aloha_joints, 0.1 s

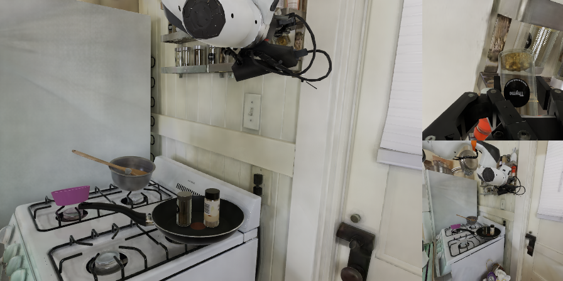R joints -8 -6 -14 -116 118 133 -140, 687 -160 595, 95 31 10, -28 93 -24, 42. Camera 77 -629 456, 64 75 -19, 76 -65 4
[-0.145, -0.099, -0.248, -2.028, 2.055, 2.322, -2.443, 0.48]

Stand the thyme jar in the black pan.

[-0.145, -0.208, -0.243, -2.107, 1.942, 2.367, -2.325, 0.02]
